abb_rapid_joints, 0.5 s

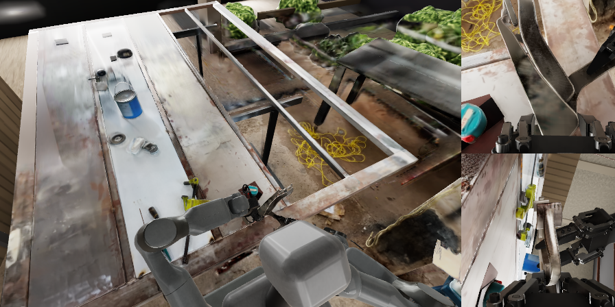R joints 37 -46 -110 126 -65 20 36, 317 -258 110, 81 59 -3, -13 22 97, 14. L joints 124 81 -93 -102 -88 30 12, 373 -211 100, 7 -58 -81, -97 15 -18, 53. Camera -13 156 1178, 58 -28 -77, -44 -90 0
T_ROB_R: MoveAbsJ [37.4,-46.4,-109.7,126.2,-65.0,19.6,36.0], vmax, fine, tool0;
T_ROB_R: g_MoveTo 14.2;
T_ROB_L: MoveAbsJ [124.1,80.9,-93.4,-102.2,-88.1,29.7,12.1], vmax, fine, tool0;
T_ROB_L: g_MoveTo 53.1;

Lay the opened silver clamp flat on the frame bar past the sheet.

T_ROB_R: MoveAbsJ [38.2,-36.6,-101.3,118.5,-61.7,31.4,37.0], vmax, fine, tool0;
T_ROB_R: g_MoveTo 0.0;
T_ROB_L: MoveAbsJ [124.2,81.0,-93.4,-102.3,-88.0,29.6,12.9], vmax, fine, tool0;
T_ROB_L: g_MoveTo 12.5;
